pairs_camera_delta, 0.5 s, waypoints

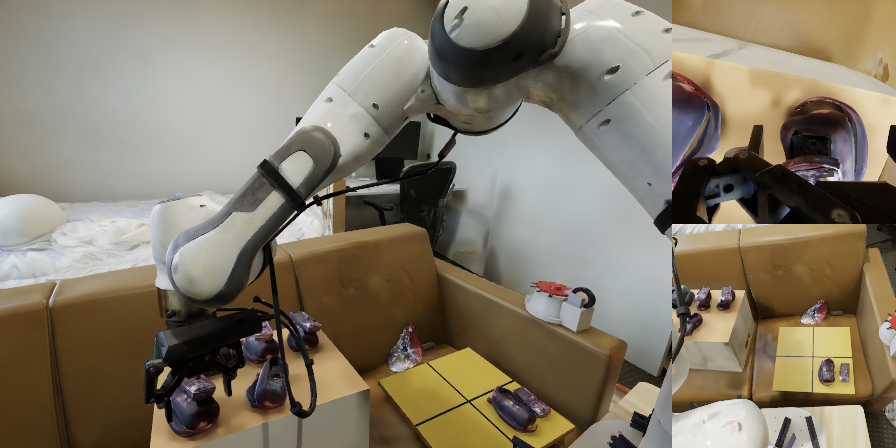R -224 302 538, 2 99 16, -79 11 -60, 85. Camera 776, 0 -96 -28

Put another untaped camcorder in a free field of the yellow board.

position x=-5 y=+31 z=+5 rotation rx=+0.1 ry=+0.0 rz=+1.5
